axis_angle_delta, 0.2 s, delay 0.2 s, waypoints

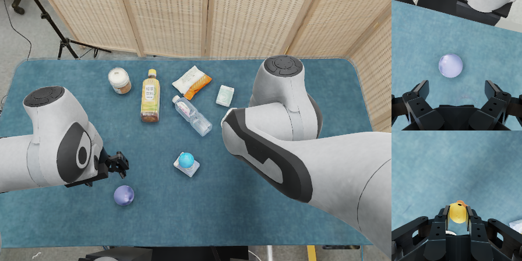R 434 -157 142, -11 -8 -99, -65 76 1, 24. L 280 260 139, -26 -9 -96, -35 94 1, 85. Camera 174 5 842, 37 3 -93, 10 -99 1

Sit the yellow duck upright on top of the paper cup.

right position: 5.4 2.7 0.4; rotation: -0.40 -0.81 0.42 0.7; gripper: 0.0
left position: 0.0 0.0 0.0; rotation: -0.99 -0.04 -0.15 0.4; gripper: 8.5
